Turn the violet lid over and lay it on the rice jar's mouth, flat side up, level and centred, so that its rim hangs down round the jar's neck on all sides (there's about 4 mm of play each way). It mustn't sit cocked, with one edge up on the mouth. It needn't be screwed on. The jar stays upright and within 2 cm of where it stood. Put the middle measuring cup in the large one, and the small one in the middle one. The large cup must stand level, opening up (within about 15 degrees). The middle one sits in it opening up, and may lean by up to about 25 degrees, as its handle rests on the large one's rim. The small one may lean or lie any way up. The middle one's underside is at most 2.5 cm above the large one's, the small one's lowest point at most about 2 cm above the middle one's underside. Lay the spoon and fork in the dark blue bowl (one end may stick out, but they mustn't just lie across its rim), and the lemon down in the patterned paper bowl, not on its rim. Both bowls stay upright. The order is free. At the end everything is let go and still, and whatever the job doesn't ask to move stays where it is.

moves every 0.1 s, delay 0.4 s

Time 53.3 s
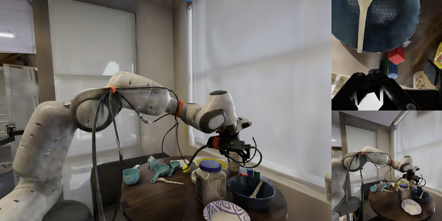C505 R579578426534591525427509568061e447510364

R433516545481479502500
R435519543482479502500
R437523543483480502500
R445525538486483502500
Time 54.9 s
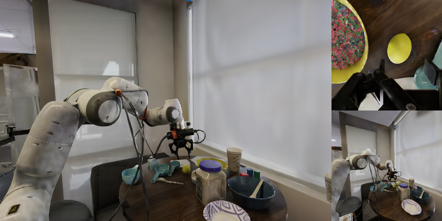C505 R527592474520598499403520510061e439510382

R500499498
hold
hold
hold
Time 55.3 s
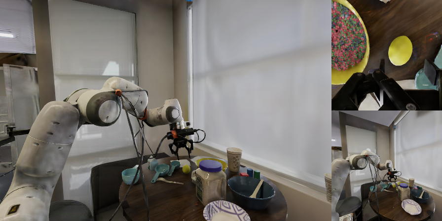C505 R527592473521598498403521509061e439510381

hold
hold
R501511500500509500510
R503523501500518500510
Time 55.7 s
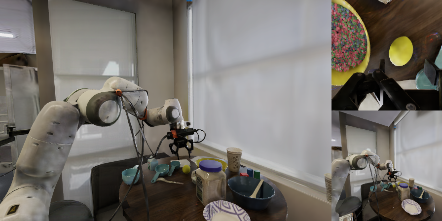C505 R527592473521598498403521510061e439510381

R506536501500521500508
R508545503500519500500
R508543504500513500500
R509536506500507499500
R509525508501503499500
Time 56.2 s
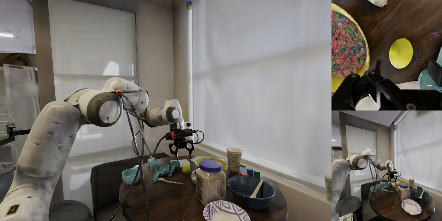C505 R528595472520598495405521523071e441511382

R508517508
R507509508
R507505509502500498500
R506504509502500498500
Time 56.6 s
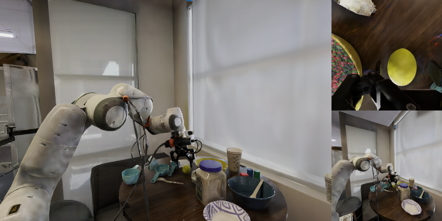C505 R528606471518598491408520533071e444514384

R506503509502500498500
R505503509
R505504509
R504504507
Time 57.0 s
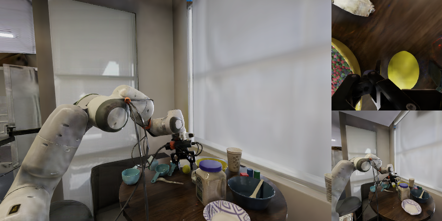C505 R529608471517598491408519534071e445515385

R503503505
R502502503
R502500502
hold
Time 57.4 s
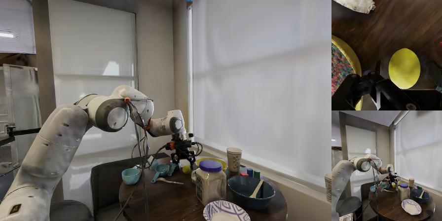C505 R530609472519598492408521534071e445515386

hold
hold
hold
R498500499
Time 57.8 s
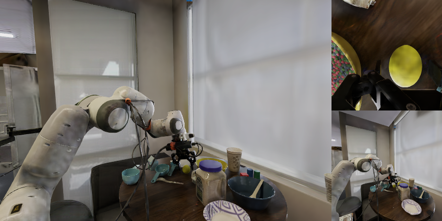C505 R531609473519598493408521534071e445515386

R498500499
R498500499
R498500499
R498500499
R498500499
R498500499
R498500499
R498500499
R498500499
R498500499
R498500499500500500460
R498500499500500500460
R498500499500500500460
R498500499500500500460
R499500499500500500460
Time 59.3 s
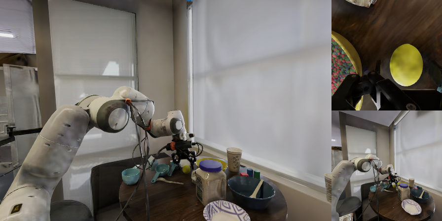C505 R531609473520598493408521534070e445516386

R499500499500500500460
R499500499500500500460
R499500499500500500460
hold
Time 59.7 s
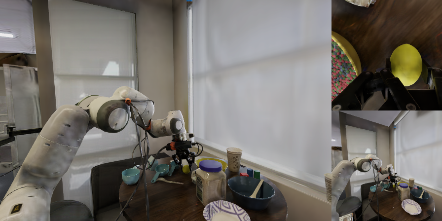C505 R530609473519598493408521534045e445516386

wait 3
R500489499
R500477499
R501452496
R501429492
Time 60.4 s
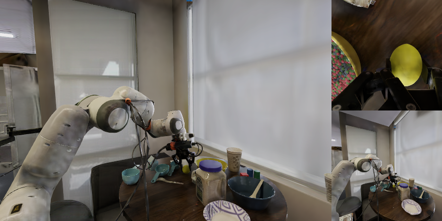C505 R530609473519598493408521534045e444515386

R502415483499501500490
R502411476499502500490
R504418462500503501490
R507427451500503501490
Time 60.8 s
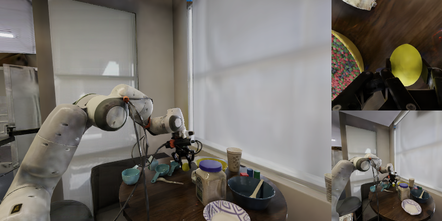C505 R530601472520598493409521536045e442513384

R511441438500504501490
R512450429499504501490
R512463422499504501490
R510472418499505501490
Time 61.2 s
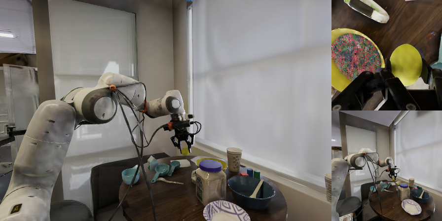C505 R529578465520598492410521539045e436507380

R511482415499505501490
R511489413499505501490
R513497414500505500490
R515503415500504500490
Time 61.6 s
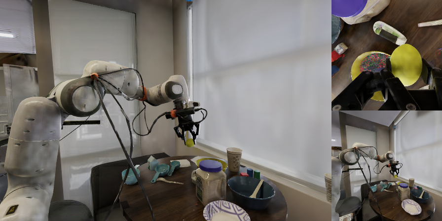C505 R533561442519598491413521545045e428502371

R520511419500504499490
R523518422501504499490
R526529428501503498490
R528537433501503498490
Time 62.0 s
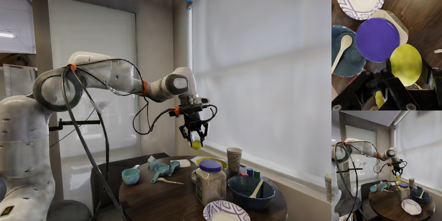C505 R536559414516598488417520552045e422498363

R527550444500503498490
R526559453500502498490
R523562469500501498490
R520562481
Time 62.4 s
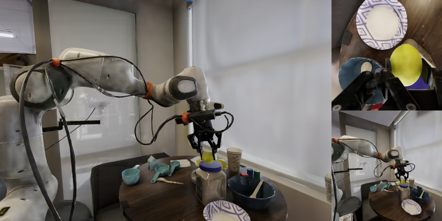C505 R542566390515598488420520557045e419497358

R517550491499499498490
R514539496
R513521498499499498490
R513508498498499497490
